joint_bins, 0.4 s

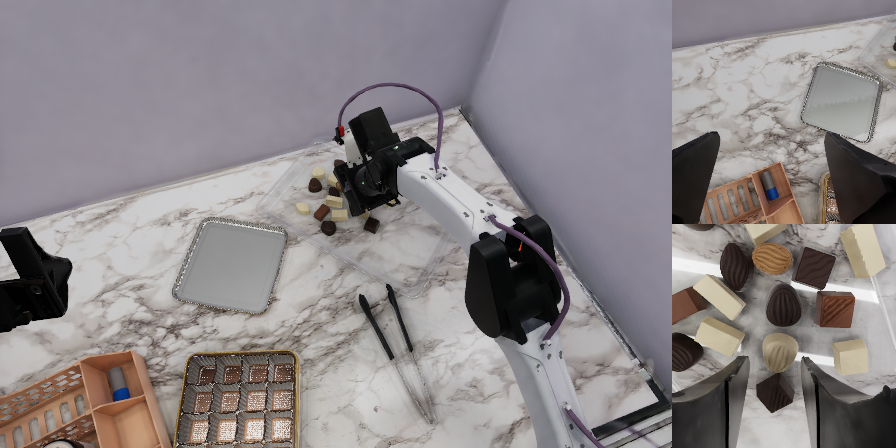R joints 8 146 129 -43 -3 -3, 576 -228 33, 49 11 -87, 18 -98 -2, 41. L joints -6 85 88 -29 5 2, 434 251 335, 89 -18 -42, -19 -98 1, 87. Camera 122 -9 765, 50 -18 -85, -33 -94 0

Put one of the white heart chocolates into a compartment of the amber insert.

128 128 128 128 128 128 121 128 128 128 128 128 128 255
